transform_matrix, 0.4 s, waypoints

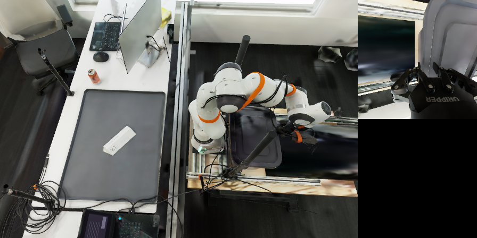R 437 -20 225, -25 0 -97, -97 0 25, 45. Camera -118 -581 1463, -3 46 -89, 100 6 0
matrix: 0.003 -0.968 -0.249 0.437 -1.000 -0.003 0.000 -0.020 -0.001 0.249 -0.968 0.225; gripper: 0.045

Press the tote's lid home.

matrix: 0.004 -0.976 -0.220 0.398 -1.000 -0.003 -0.006 -0.019 0.005 0.220 -0.976 0.283; gripper: 0.025
